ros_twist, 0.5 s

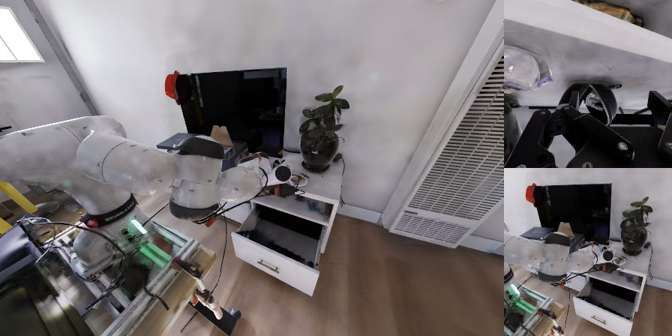R 684 -288 524, 71 37 -60, -45 89 2, 84. Camera -98 -589 1121, 72 44 -54, 48 -87 -7

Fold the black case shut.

twist: {linear: {x: -0.001, y: 0.000, z: -0.016}, angular: {x: 0.04, y: -0.09, z: -0.01}}
gripper: {position: 0.084}
